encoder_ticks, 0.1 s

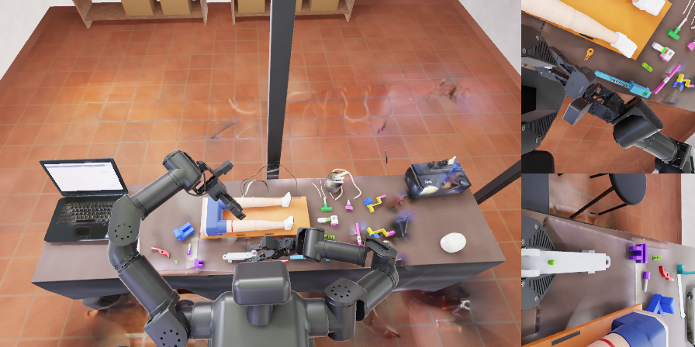R joints -50 -56 83 -126 -43 28 20, 296 41 29, 0 76 -65, 100 0 -1, 26. L joints -129 37 -119 -90 96 61 -63, 386 58 310, -38 -58 -72, -78 -22 59, 55. Camera -82 -1 1339, 53 -2 -84, -4 -100 0
1474,1414,2990,612,1555,2366,2274,26,576,2473,700,1027,3136,2743,1330,55

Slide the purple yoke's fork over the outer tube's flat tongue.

1474,1414,2990,612,1555,2366,2274,15,568,2512,676,1026,3101,2702,1325,55
